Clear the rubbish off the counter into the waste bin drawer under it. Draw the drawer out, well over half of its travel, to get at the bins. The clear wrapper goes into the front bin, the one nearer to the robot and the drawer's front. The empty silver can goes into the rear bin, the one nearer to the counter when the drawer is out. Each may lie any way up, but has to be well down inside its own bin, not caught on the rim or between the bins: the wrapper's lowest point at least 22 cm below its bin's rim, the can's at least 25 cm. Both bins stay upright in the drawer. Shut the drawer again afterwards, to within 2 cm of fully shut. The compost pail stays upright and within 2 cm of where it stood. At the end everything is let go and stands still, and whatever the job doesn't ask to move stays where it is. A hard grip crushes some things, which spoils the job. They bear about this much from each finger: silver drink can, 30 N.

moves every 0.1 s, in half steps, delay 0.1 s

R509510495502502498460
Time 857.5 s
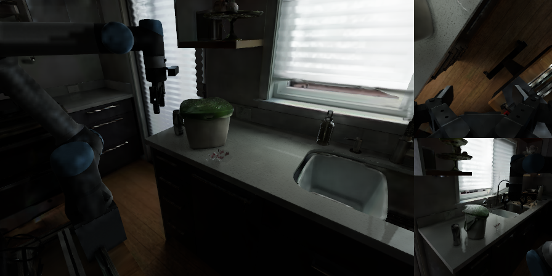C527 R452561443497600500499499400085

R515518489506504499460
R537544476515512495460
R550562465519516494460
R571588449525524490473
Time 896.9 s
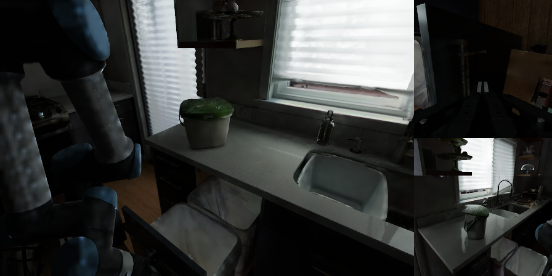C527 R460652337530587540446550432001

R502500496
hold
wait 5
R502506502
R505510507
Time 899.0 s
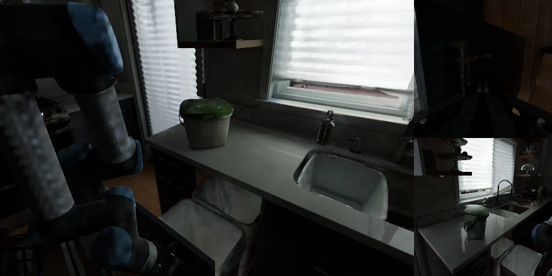C527 R472658350531587539447550432001

R549498571
R549500571
R549500571
R547500571
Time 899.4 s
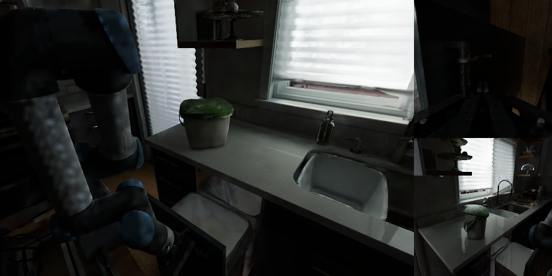C527 R481658361531587539447550432001

R547500569
R547500569
R547500569
R547500569
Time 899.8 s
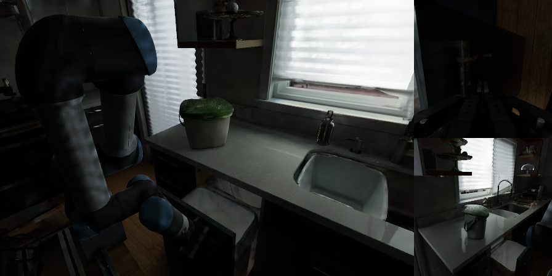C527 R490658373531587539447550432001

R547500569
R547500569
R548500567
R548500567
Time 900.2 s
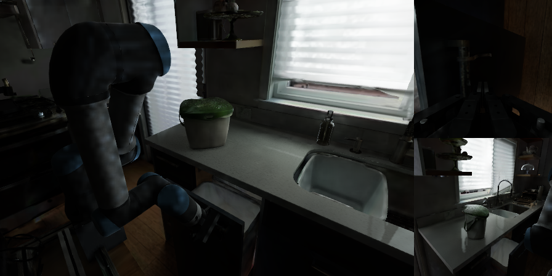C527 R499658385531587539447550432001

R548500567
R547500569
R548500567
R548500567
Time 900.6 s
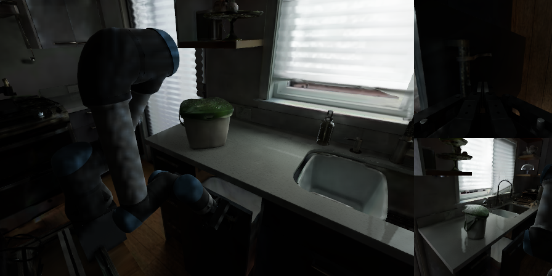C527 R508658396531586539447550432001

R548500567
R548500567
R544500563
R540500558
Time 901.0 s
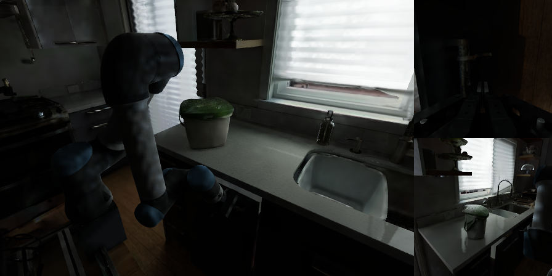C527 R517658408531586540447550432001

R530500545
R524500537
R516502524
R512502519
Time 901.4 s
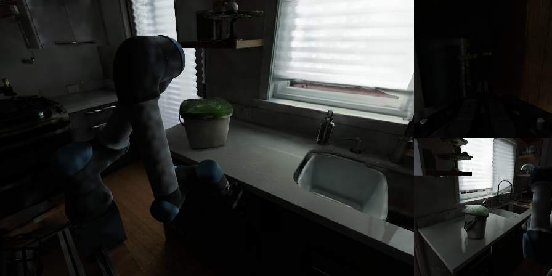C527 R523658415531586540447551432001

R505502511
R501500506
hold
hold
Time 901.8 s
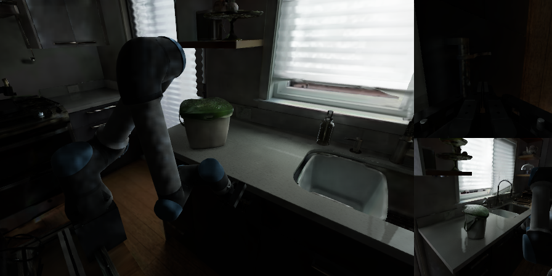C527 R524658417531586540447550432001

R491498491
R484496482
R468484459500500498540
R457472443502500496540
R447436430509502491540
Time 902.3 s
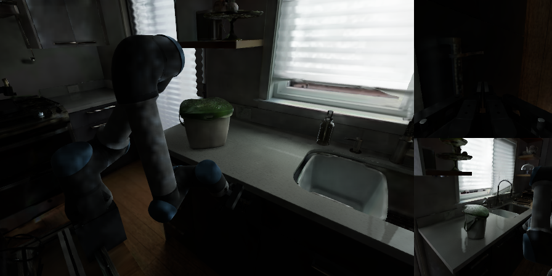C527 R520657412531586540447551432009

R445408428515502487540
R450400435517502488540
R456412441515500487540
R468440461511500491534
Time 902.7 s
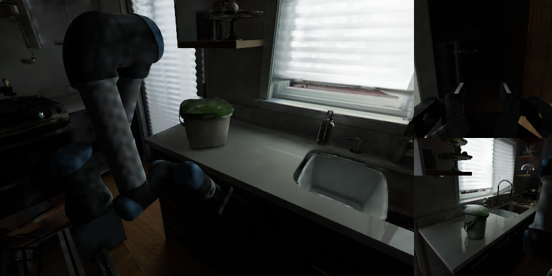C527 R511642400537580547450560438057

R479458472507500493522
R491480489502500498510
R495490493
hold
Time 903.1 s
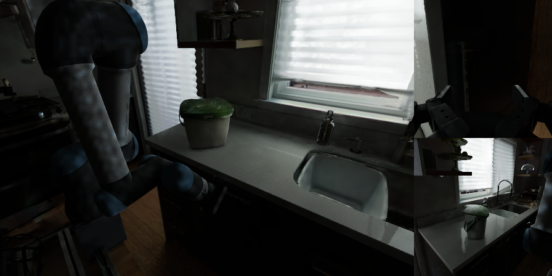C527 R507635396540577551452564440085

hold
hold
hold
hold
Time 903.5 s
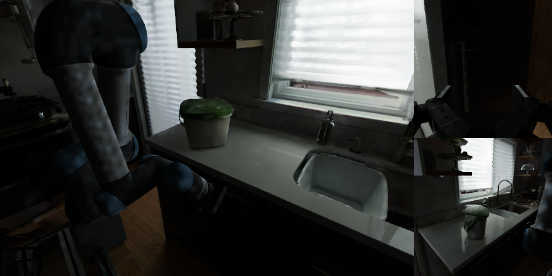C527 R507635396540577551452564440085

hold
hold
hold
hold
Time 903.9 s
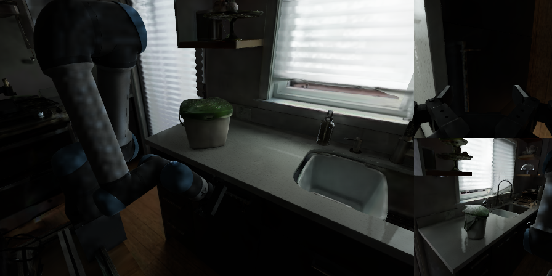C527 R507635395540577550452564440085

hold
hold
hold
hold
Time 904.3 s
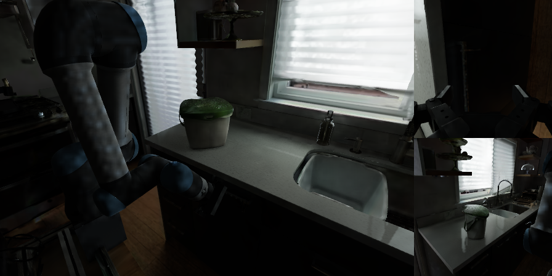C527 R507635395540577550452564440085

done
